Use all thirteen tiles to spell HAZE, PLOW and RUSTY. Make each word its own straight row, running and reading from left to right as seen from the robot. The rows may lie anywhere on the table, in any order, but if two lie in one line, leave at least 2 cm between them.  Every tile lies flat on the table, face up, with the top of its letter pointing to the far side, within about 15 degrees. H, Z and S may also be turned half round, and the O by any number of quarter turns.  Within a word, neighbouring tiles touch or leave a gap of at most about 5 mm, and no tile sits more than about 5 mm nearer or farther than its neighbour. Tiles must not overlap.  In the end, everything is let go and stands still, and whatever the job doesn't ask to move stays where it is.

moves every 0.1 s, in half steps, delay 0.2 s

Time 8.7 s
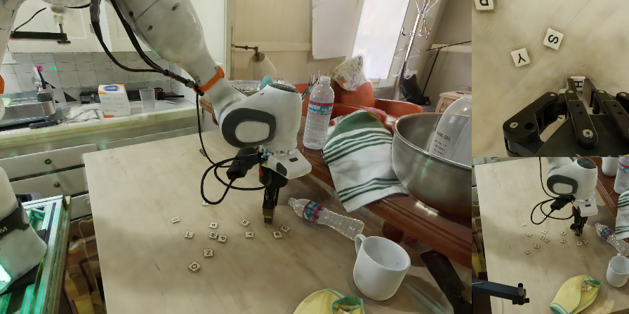C527 R526614385501600500528500596017e431478367

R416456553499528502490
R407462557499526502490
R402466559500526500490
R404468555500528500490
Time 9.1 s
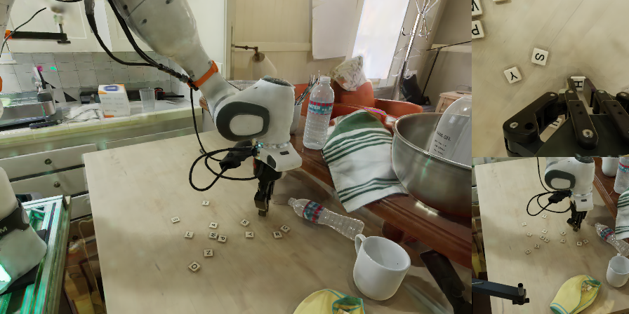C527 R520612392500600500539500592017e428476368

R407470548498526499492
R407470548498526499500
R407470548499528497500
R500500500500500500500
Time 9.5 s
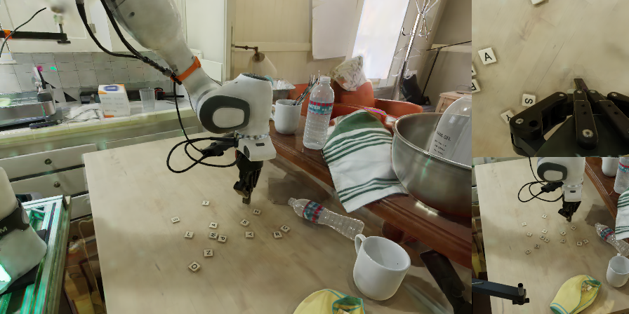C527 R507611403499600500551500586000e423472371

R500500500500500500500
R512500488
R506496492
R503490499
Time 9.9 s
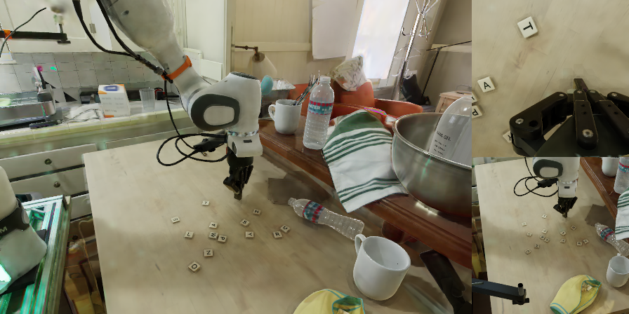C527 R505613404499600500554500584000e421471372

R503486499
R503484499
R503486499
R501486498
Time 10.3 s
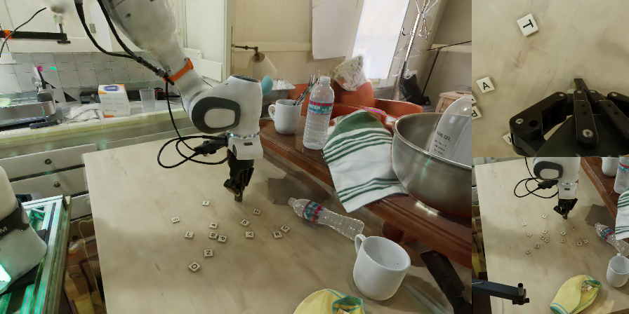C527 R506613404499600501554500584000e422472372

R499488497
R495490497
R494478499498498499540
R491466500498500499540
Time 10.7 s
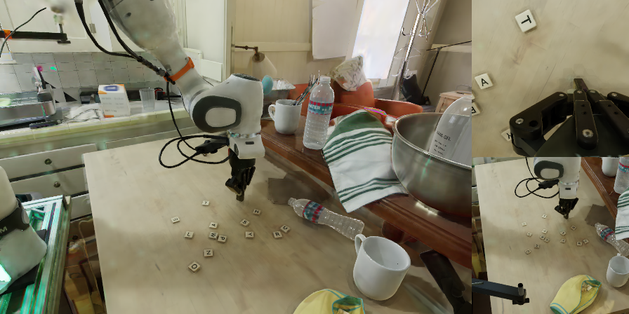C527 R507612404500600501553500585002e421471372

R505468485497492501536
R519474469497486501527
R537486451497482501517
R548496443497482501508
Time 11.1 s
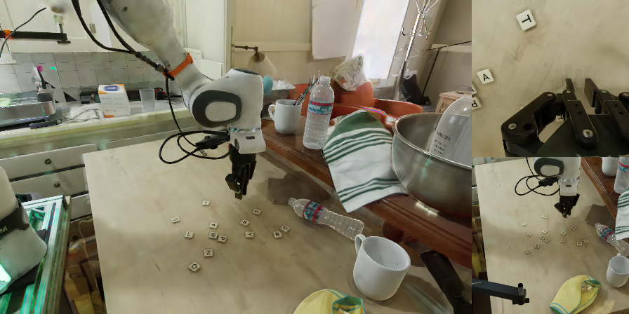C527 R508608404500600501550499586031e420471372

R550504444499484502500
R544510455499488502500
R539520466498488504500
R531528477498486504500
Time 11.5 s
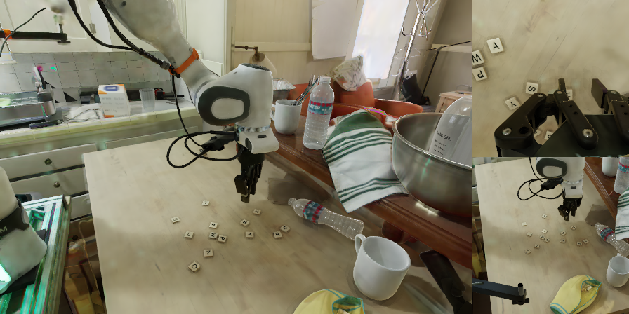C527 R514606396501600500543499590040e421471370

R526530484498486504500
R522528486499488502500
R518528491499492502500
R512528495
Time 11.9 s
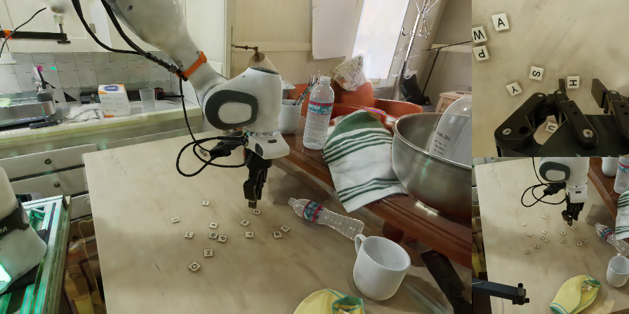C527 R517608393501600500537500593040e424473369

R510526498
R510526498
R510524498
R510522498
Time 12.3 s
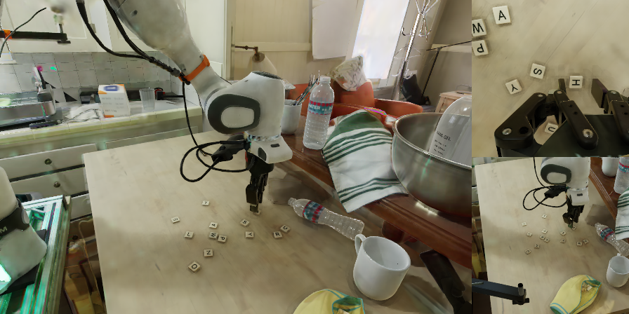C527 R518610392500600499535501594040e426474369

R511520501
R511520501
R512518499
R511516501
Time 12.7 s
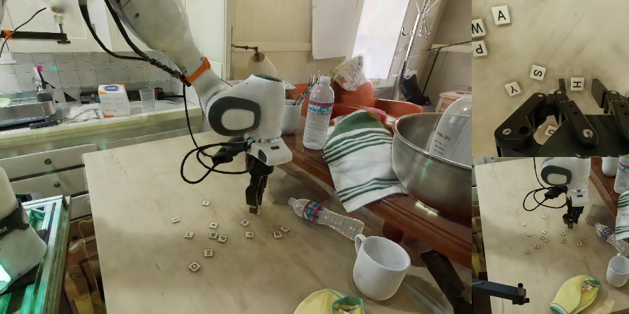C527 R517611392499600499535501594040e426474370

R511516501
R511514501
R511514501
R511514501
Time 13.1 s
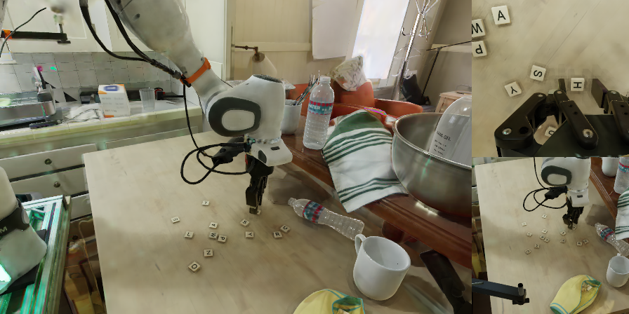C527 R518612392499600499535501594040e427475370

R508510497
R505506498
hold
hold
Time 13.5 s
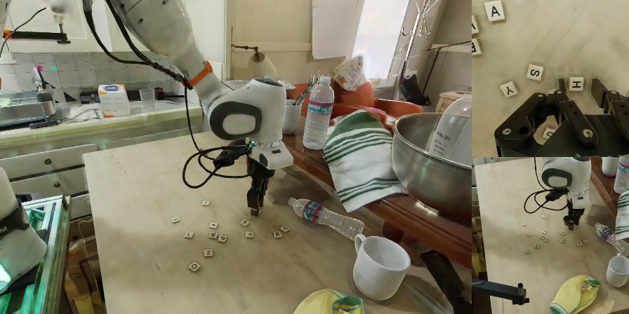C527 R519613392500600500536500593040e428476369

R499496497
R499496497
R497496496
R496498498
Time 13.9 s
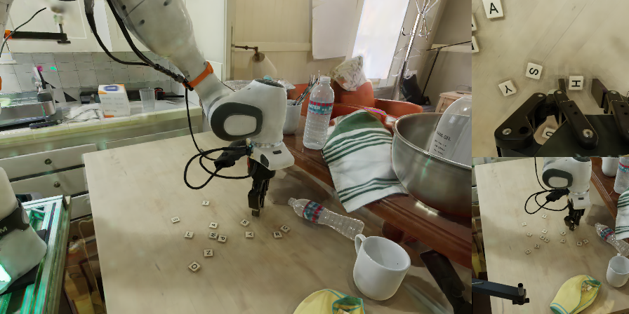C527 R519613392500600500535500594040e428476369

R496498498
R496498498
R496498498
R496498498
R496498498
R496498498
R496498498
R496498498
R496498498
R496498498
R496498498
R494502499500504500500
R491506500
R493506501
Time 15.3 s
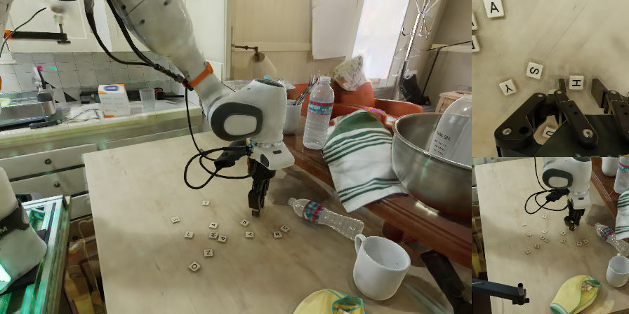C527 R519614392500600500536500593040e428476369

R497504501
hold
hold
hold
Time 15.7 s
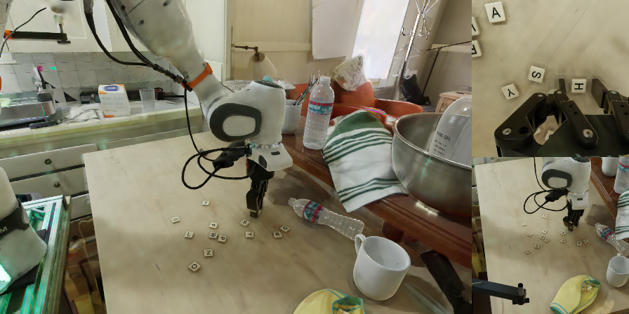C527 R518614392500600500536500593040e428476369

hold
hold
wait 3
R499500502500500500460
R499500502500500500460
